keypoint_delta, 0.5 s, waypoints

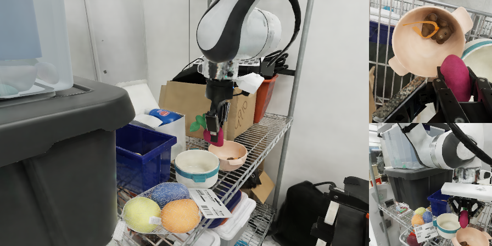R 89 252 547, -2 100 1, -44 0 -90, 32. Camera 362, 0 36 93, 100 1 0

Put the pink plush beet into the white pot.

R474495450494501466515501528
